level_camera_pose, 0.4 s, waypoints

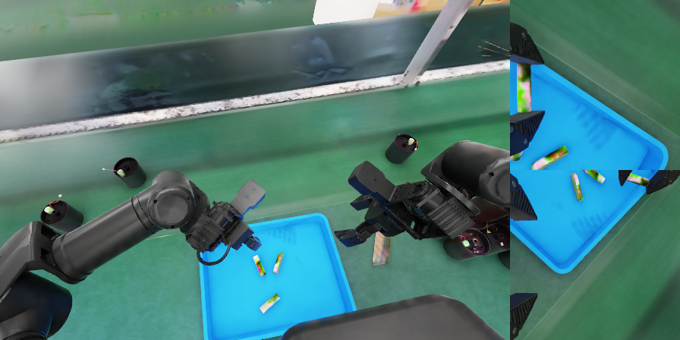R 231 633 218, -28 94 20, 58 0 81, 87. L -25 714 210, 17 96 22, 70 3 -71, 58. Camera 784, 0 87 50, 100 0 0
R558658304472594520558500581087 L494678303517596522570503429058

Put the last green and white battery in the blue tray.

R558658305472594520558500581088 L491679282514599510555500417017
